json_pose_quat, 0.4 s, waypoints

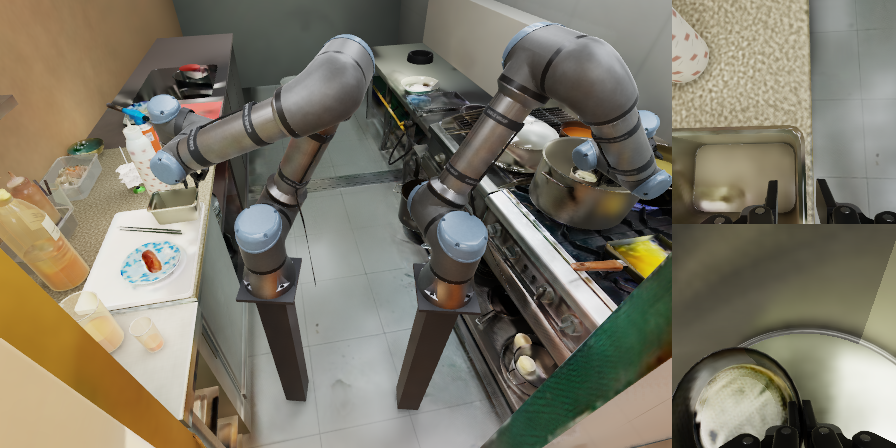R 404 -814 98, 38 -28 -88, -87 -43 -24, 6. L 245 538 158, 27 18 -95, 26 -96 -11, 29. Camera -593 0 800, 72 7 -69, 7 -100 -2
{"right": {"position": [0.404, -0.814, 0.098], "rotation": [0.014, 0.809, -0.535, 0.242], "gripper": 0.006}, "left": {"position": [0.245, 0.538, 0.158], "rotation": [0.075, -0.979, -0.121, -0.146], "gripper": 0.029}}

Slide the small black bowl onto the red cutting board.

{"right": {"position": [0.401, -0.817, 0.262], "rotation": [-0.014, 0.868, -0.433, 0.242], "gripper": 0.000}, "left": {"gripper": 0.030}}
